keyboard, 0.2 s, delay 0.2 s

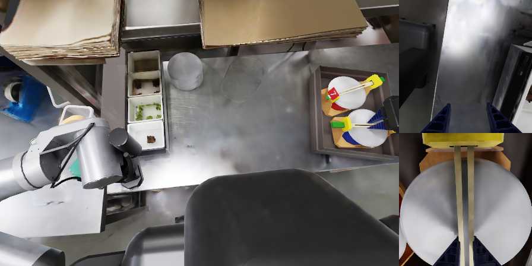R 620 659 239, 0 100 0, -2 0 -100, 15. L -196 634 75, -6 100 -2, -33 0 94, 41. Camera 819, 0 95 30, 100 0 0

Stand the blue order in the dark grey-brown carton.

R> f8 x15
